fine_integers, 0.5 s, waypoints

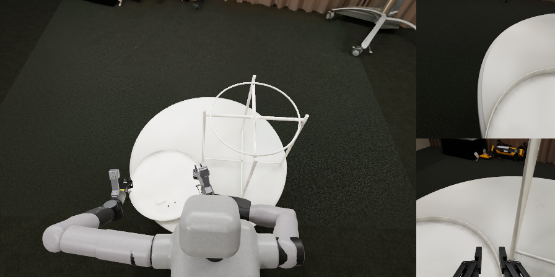R 456 77 152, 91 30 -29, 30 -95 -6, 21. L 409 476 75, 79 6 -61, 8 -100 1, 21. Camera -93 19 1376, 51 0 -86, 0 -100 0
45591,7682,15206,-23306,-3079,-17201,2138,40859,47604,7492,-27911,-1244,-13800,2101

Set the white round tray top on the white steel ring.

46855,6384,7578,-24170,-2391,-16851,2240,40663,47703,7226,-27931,-1235,-13733,2212
